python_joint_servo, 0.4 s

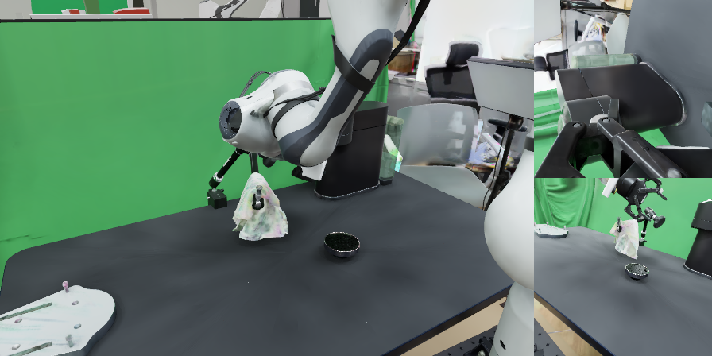R joints -2 15 17 -128 -81 111 48, 573 -61 242, 33 -84 -43, -16 40 -90, 74. Camera -146 422 561, 84 -37 -41, -41 -91 0
arm.servo_j([-0.031, 0.260, 0.302, -2.235, -1.413, 1.942, 0.841])
arm.gripper.move(0.074)

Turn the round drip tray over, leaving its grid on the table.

arm.servo_j([0.024, 0.123, 0.380, -2.444, -1.228, 1.970, 0.923])
arm.gripper.move(0.064)
